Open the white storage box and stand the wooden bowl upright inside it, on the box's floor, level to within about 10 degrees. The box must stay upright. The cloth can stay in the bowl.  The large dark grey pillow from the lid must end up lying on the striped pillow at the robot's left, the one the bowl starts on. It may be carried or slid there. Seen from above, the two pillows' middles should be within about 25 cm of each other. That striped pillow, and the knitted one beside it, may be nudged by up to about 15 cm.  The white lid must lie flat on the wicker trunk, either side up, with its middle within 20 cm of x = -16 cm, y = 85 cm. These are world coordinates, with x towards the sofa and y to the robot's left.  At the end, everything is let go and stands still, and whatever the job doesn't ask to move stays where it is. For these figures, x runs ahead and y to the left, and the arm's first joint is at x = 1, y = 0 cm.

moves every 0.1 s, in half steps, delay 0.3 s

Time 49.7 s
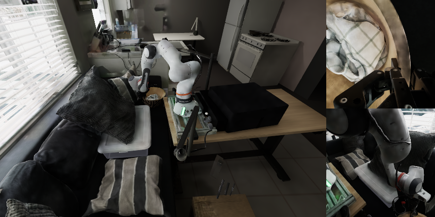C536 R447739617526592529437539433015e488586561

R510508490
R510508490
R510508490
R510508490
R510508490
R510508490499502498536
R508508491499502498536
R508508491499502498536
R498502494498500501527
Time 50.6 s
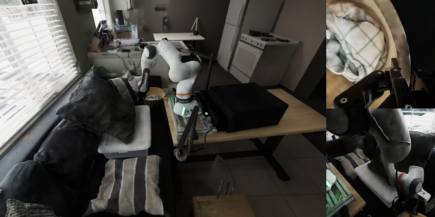C536 R447739617526592529437539433015e488586561

R486494501500498503517
R482488506500498503507
R482488506
R485488507
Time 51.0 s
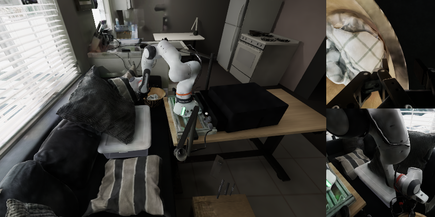C536 R451742615528592527436539434048e488586561

R492490506
R498494504
hold
R504500499
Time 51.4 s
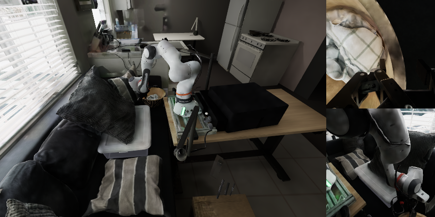C536 R448740615527592528436538434051e488586561

R504502499
R497474490
R489448483
R469410471497504505500
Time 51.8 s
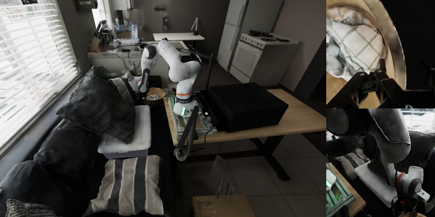C536 R448740616526592528436538433051e488585561

R455382462493508508500
R441378460485516517500
R433388463480520523500
R430404469475524530500e542438502
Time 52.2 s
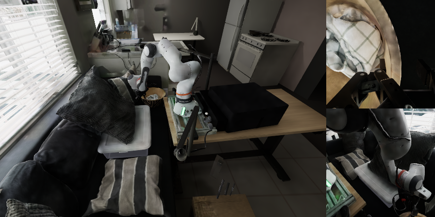C536 R444734614524593527435536433051e489582561

R431418473475526532500e542454508
R426426474473528534500
R418428473474528535500
R413428474473528537500
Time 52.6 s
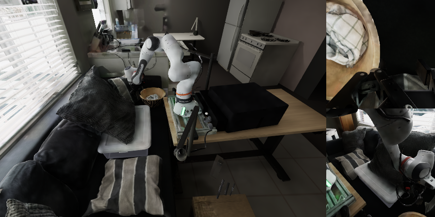C536 R431717610514598515424521438051e494571560

R410428479474528538500
R406428484474528538500
R405428488476528537500e527498515
R403430489476530537500e521502514
